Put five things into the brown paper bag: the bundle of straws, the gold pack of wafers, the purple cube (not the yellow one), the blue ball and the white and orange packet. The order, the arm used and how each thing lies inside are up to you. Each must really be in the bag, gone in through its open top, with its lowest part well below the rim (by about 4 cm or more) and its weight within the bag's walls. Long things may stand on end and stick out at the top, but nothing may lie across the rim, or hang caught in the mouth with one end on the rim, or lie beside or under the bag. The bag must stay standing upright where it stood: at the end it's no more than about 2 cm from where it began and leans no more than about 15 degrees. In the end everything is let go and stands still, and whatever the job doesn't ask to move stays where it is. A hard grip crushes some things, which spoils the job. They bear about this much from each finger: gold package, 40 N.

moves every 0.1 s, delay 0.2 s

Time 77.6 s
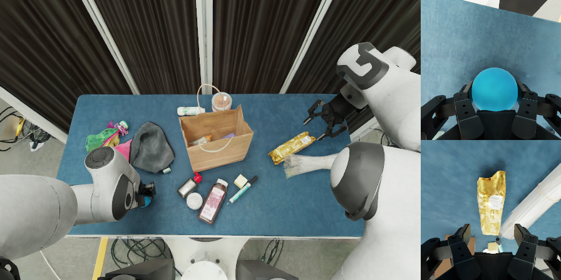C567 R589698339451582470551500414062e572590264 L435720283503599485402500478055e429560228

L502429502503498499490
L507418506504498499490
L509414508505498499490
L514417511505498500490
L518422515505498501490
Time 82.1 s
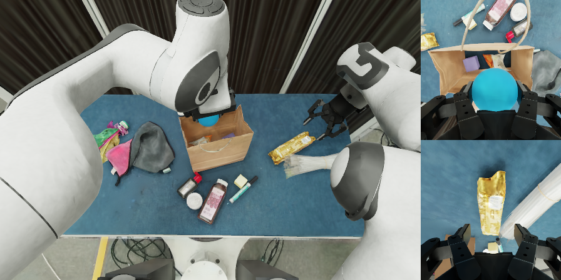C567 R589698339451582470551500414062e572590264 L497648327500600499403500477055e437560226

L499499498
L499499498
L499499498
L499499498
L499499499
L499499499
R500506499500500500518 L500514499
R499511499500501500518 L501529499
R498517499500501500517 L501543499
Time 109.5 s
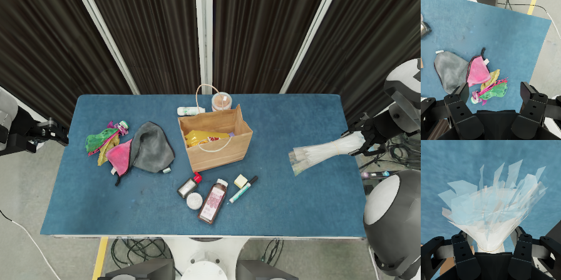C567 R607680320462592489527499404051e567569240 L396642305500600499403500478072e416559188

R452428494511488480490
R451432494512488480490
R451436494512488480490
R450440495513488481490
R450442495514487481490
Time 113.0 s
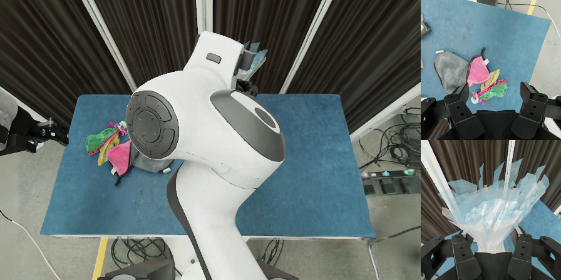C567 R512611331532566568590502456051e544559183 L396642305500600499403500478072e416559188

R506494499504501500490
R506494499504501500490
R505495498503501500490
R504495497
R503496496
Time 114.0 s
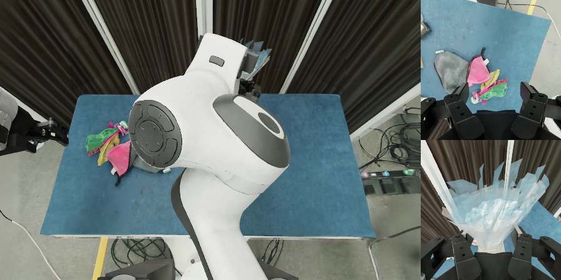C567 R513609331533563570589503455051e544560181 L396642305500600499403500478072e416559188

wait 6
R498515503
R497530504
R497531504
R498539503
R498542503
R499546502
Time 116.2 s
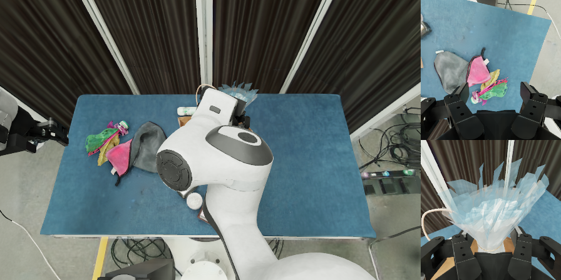C567 R513644331533563570589503455051e539558192 L396642305500600499403500478072e416559188

R498515502
R498512503
R499511503
R499512502
R499512502
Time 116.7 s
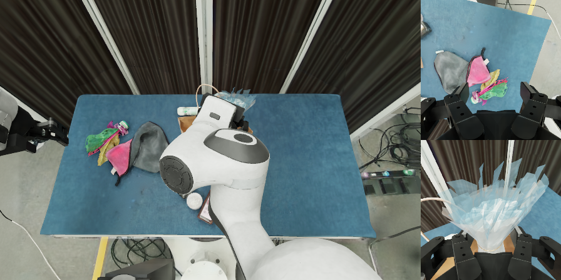C567 R513649331533563570589503455051e539558196 L396642305500600499403500478072e416559188

R499512502
R499508502
R499505502
R499503502
R499502503
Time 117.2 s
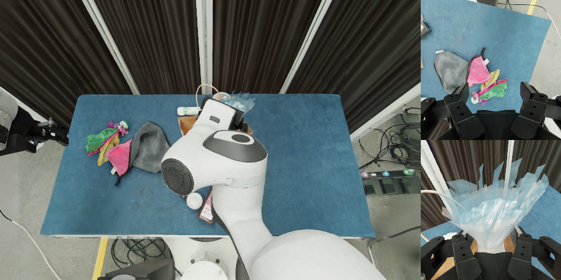C567 R513652331533563570589503455051e539558197 L396642305500600499403500478072e416559188

R499502503
R499502502
R499501502
R499500502
R499499503
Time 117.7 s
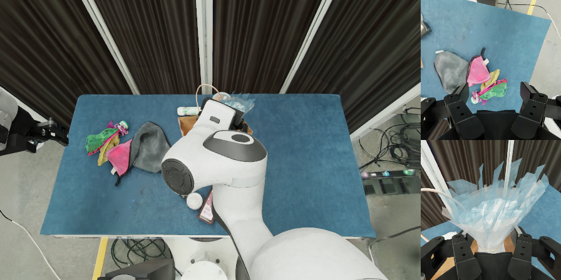C567 R513652331533564570589503455051e539558198 L396642305500600499403500478072e416559188

R499498503
R499498502
R499499502
hold
hold
hold
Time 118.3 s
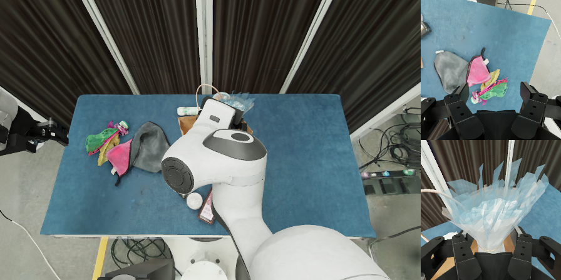C567 R512652332533564570589503455051e539558199 L396642305500600499403500478072e416559188

R501500500500501499523
R501499499500501499523
R501499499500501499523
R501499499500501499516
R501500499500501500505
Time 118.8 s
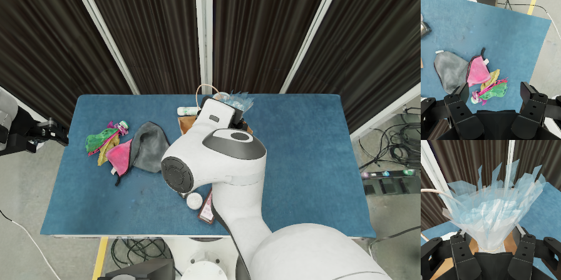C567 R512652332533564570589503455069e539558199 L396642305500600499403500478072e416559188

hold
hold
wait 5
R495491488
R491482478
R484467464
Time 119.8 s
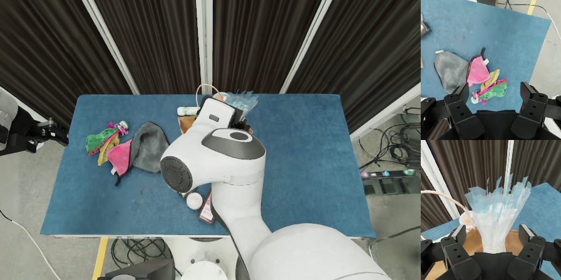C567 R512652332533564569588504454074e539558196 L396642305500600499403500478072e416559188

R482452452501498498500
R484444446502498497500
R488441445503498497500
R494449453503498498500
R498457461
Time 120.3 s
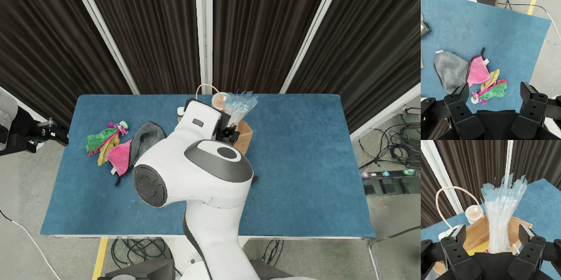C567 R503639320534565568588503453074e540560185 L396642305500600499403500478072e416559188

R503474475
R506488485
R508497492
R508501494
R507501494
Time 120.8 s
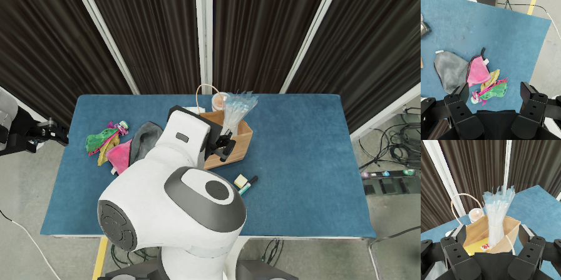C567 R501628311534563570588504454074e544563172 L396642305500600499403500478072e416559188

R505499494
R503498495
R502497495
R500497496
R500498498
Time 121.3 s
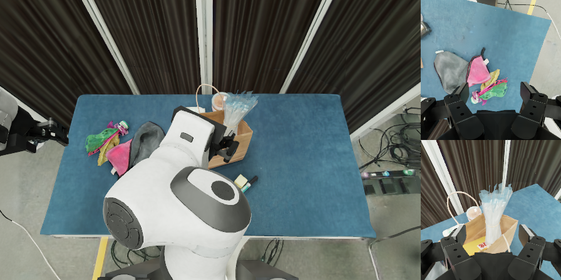C567 R502629311534564569589503454074e545563171 L396642305500600499403500478072e416559188

hold
hold
R499502502
R499501502
R499501502
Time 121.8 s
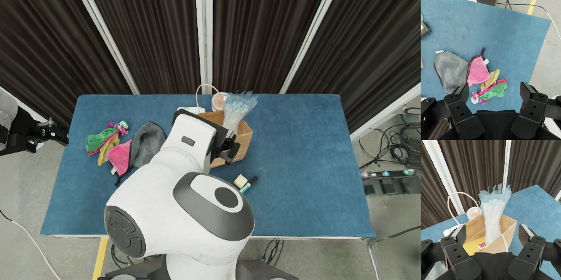C567 R502628310533563570589503455074e545564169 L396642305500600499403500478072e416559188

R499501502
R499501502
R499501502
R499501502
R499501502
R499501502
R499501502
R499501502
R499501502
R499500502
R500500502
R500499502
R499498501
R499498501
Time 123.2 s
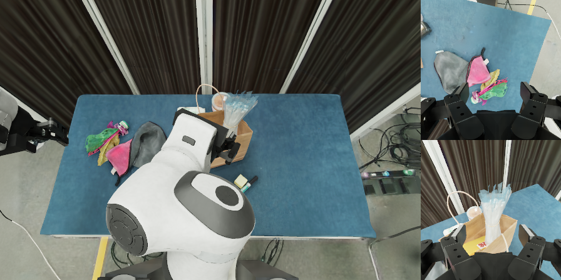C567 R502629310533564570589503455074e545564170 L396642305500600499403500478072e416559188

done
